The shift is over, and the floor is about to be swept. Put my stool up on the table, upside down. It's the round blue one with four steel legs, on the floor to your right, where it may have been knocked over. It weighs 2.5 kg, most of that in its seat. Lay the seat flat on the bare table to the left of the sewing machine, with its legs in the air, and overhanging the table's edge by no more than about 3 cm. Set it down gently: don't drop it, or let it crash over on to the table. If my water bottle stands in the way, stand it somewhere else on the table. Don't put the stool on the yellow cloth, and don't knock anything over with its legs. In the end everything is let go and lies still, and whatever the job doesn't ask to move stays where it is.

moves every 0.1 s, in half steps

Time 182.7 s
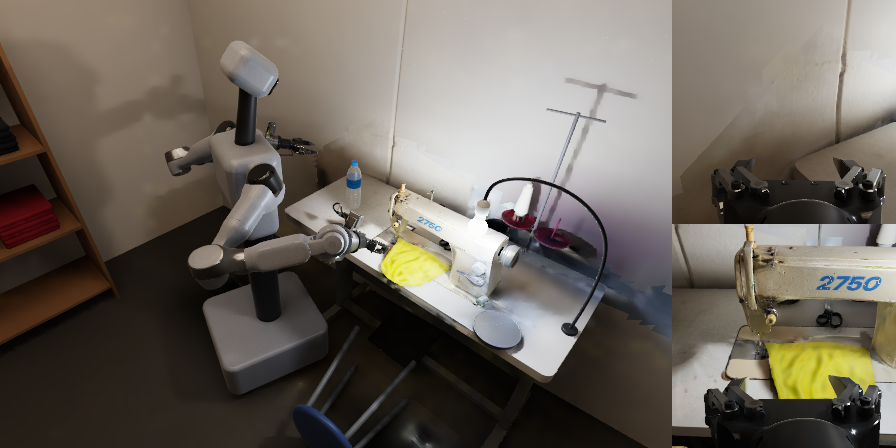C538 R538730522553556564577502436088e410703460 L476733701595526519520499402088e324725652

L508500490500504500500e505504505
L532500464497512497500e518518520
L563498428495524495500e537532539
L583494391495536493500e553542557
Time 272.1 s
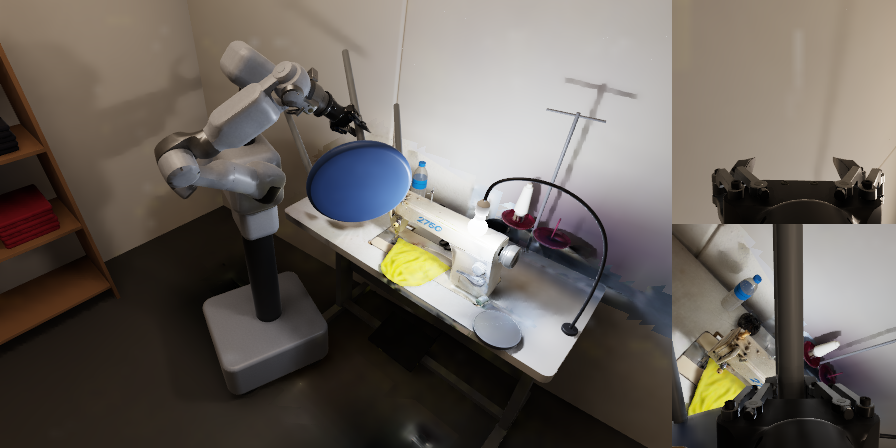C538 R524634534568565535573434482024e398630481 L414685742566435538464428440087e332741631

R499498512500498500490
R499498512
R501498515500496498490
R500498516
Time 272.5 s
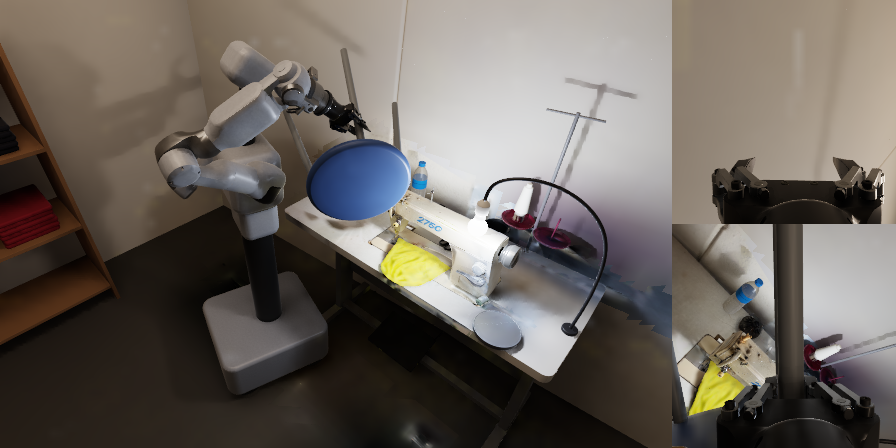C538 R524634535567564536573434482024e399630481 L414685742566435538464428440087e332741631

R502498519
R500498518498496500490
R502502521
R501502523
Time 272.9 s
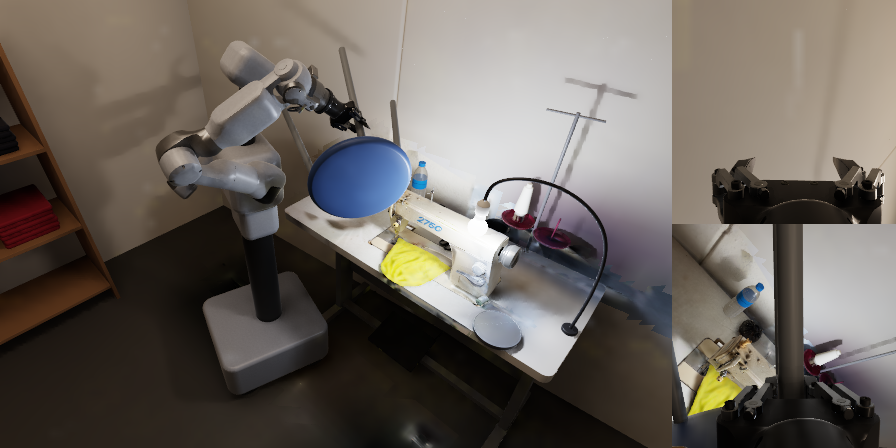C538 R524633538567564537573433484024e400629481 L414685742566435538464428440087e332741631

R499498524500496500490
R501498525
R501500523500494500490
R500500527
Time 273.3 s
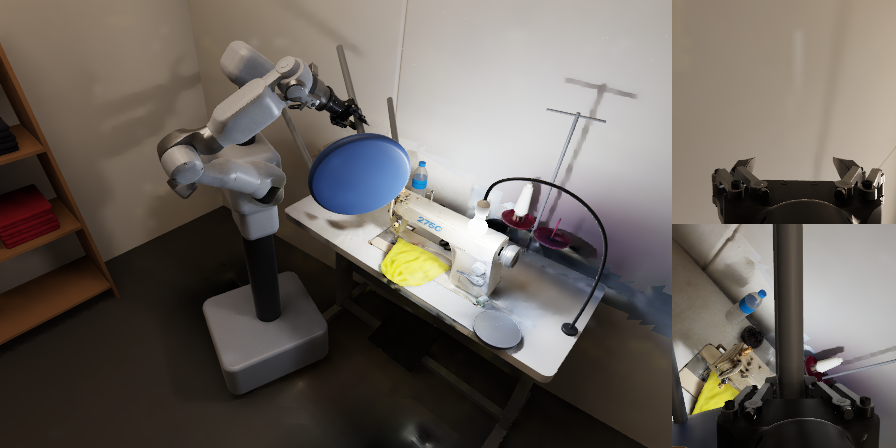C538 R524633542566564539573433486024e401628481 L414685742566435538464428440087e332741631

R500500527500494500490
R502498529
R502500527498496500490
R502498529498494500490
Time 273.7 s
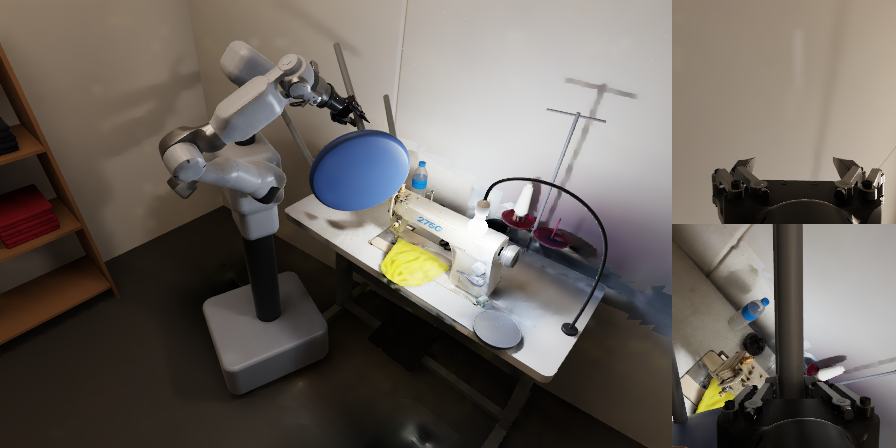C538 R524632547565564541574433488024e402626482 L414685742566435538464428440087e332741631

R500500529
R500498529500494500490
R502496527
R502498527500496500490
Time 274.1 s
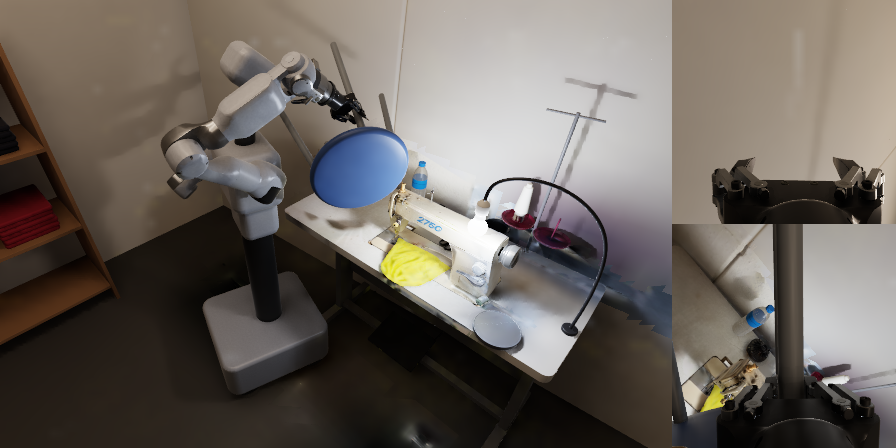C538 R524632552563565543574434491024e404625482 L414685742566435538464428440087e332741631

R502496527500494498490
R500496527
R502498527500496500490e504488509
R502500527500494500490
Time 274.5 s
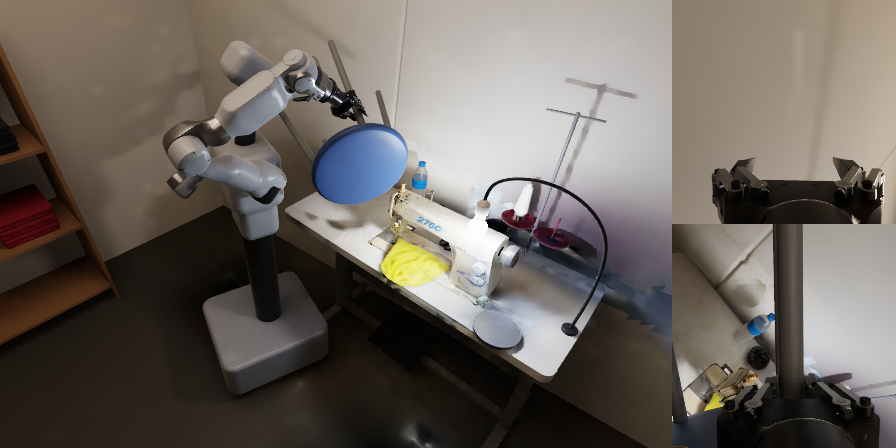C538 R523632557561565545575434493024e406623483 L414685742566435538464428440087e332741631

R500500527
R503496525500496498490
R502498527500494498490
R502502527
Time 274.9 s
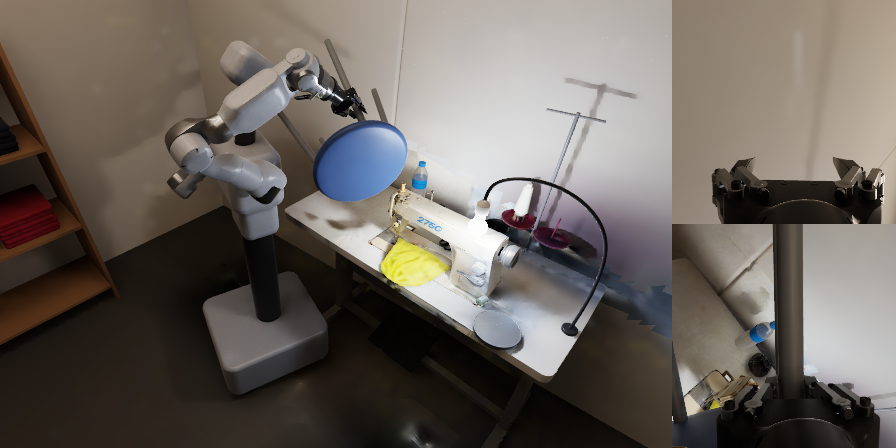C538 R524631562560564547574433496024e407621484 L414685742566435538464428440087e332741631

R502502527500496500490
R500502529500494500490
R500504527
R500502527500494500490
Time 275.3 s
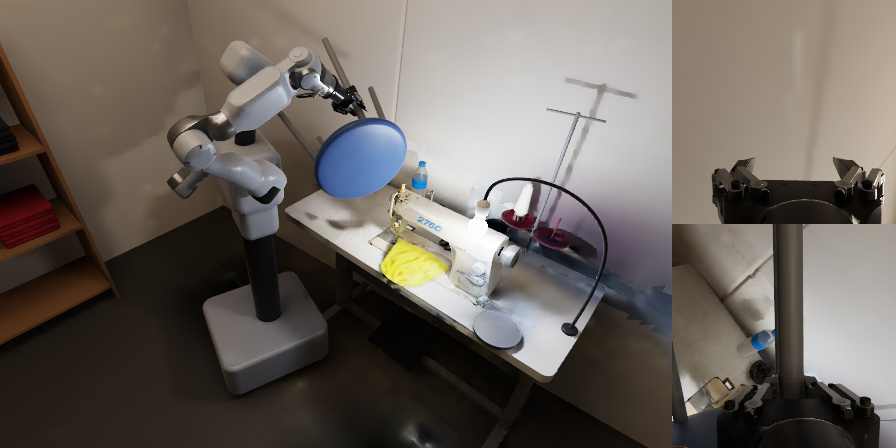C538 R523631567559564549575433498024e409619484 L414685742566435538464428440087e332741631

R500502527
R502504527500494500490
R502502529
R502504527500494500490
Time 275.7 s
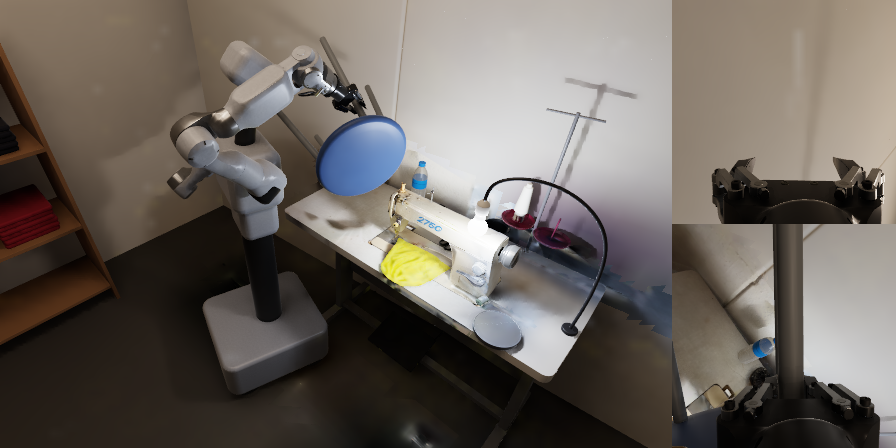C538 R524632572557564551575433501024e412618485 L414685742566435538464428440087e332741631

R500506527
R500506527500494500490
R502504527
R502506527500494498490
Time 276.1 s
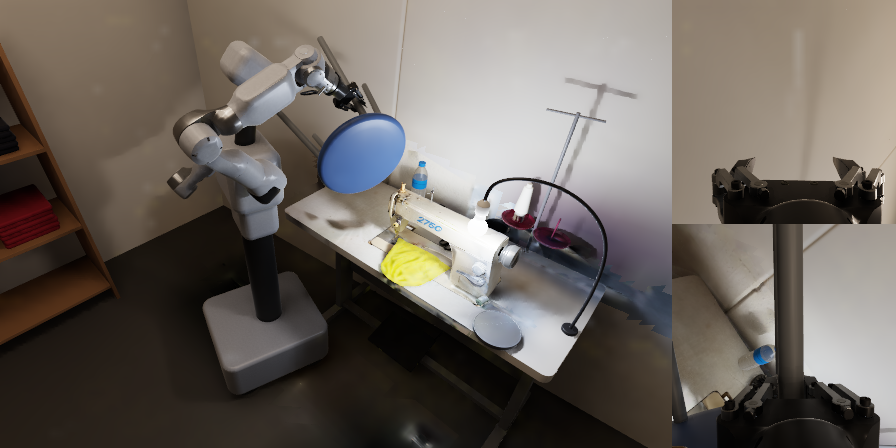C538 R524632577556564553574433503024e414616486 L414685742566435538464428440087e332741631

R500510527500494500490
R500510527500494502490
R502508527500494500490
R502506527
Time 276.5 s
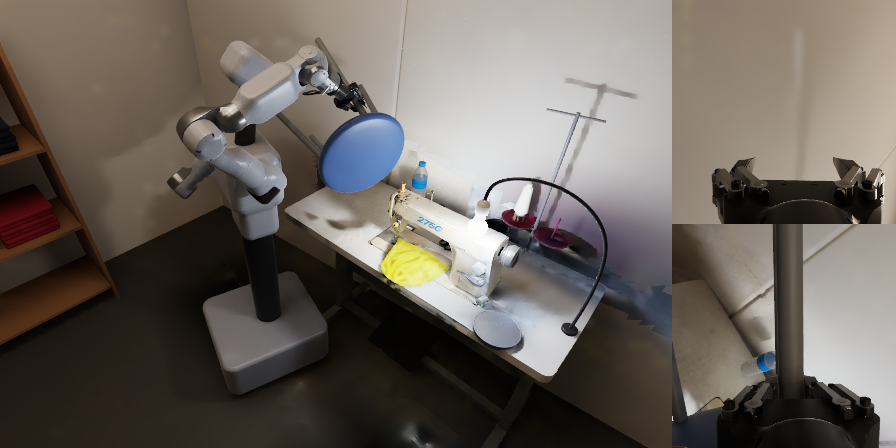C538 R524633582554565554574433506024e416614487 L414685742566435538464428440087e332741631

R502504527502494498490
R500510527500494500490
R500512527500494502490e508488510
R500510527
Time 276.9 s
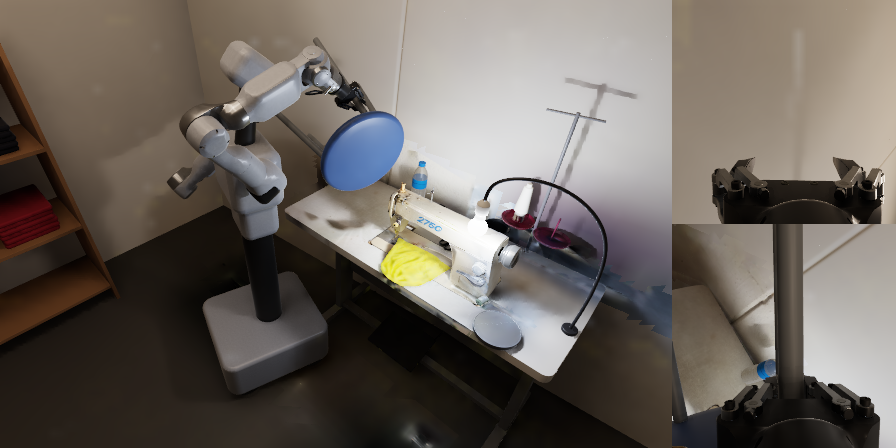C538 R524635587552565556574434508024e418612488 L414685742566435538464428440087e332741631

R501508525500494500490
R503508525
R503510525502494500490
R503510525
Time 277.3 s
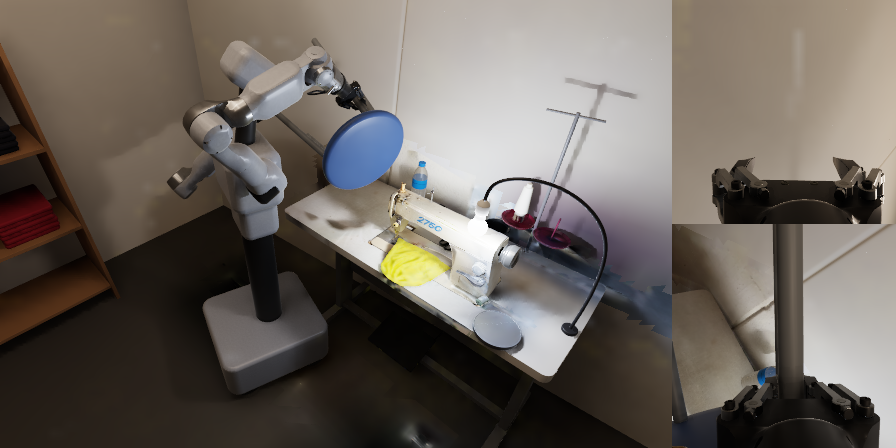C538 R524636591550564558574433510024e420610490 L414685742566435538464428440087e332741631

R501512525500494500490
R501512525
R501512525500494500490
R503510525
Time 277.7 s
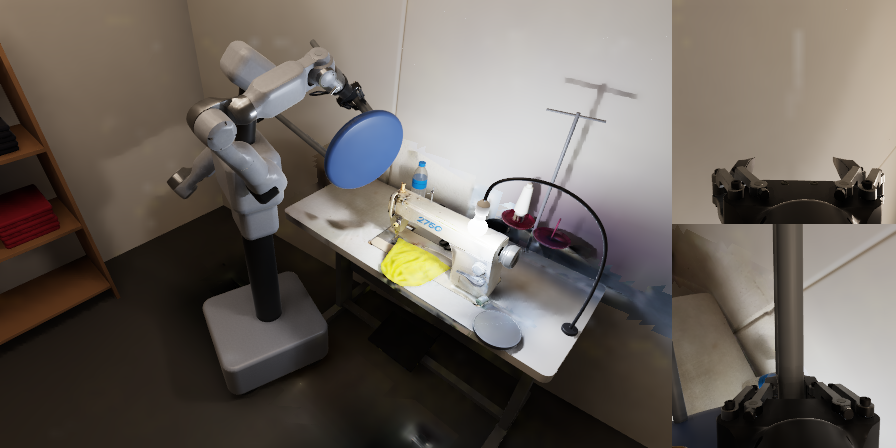C538 R525638596548565559574433513024e423609491 L414685742566435538464428440087e332741631

R501512525502496500490
R501512525502494500490
R501512523
R501512523
